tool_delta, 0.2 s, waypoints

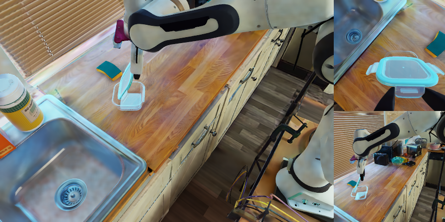R -101 615 592, -11 99 -3, 0 3 100, 47. Camera 984, 0 82 57, 100 0 0

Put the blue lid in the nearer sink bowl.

R550463473496500509455
